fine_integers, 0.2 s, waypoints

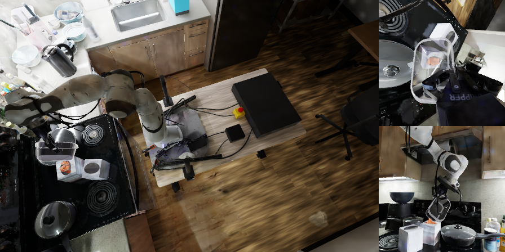R 544 -10 301, 2 60 -80, -33 76 56, 8. Camera -43 474 1254, -13 -36 -93, -94 35 0
54420,-1034,30062,-4693,28268,9355,758

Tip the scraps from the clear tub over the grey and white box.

55392,-5122,28300,-3825,30137,7537,35
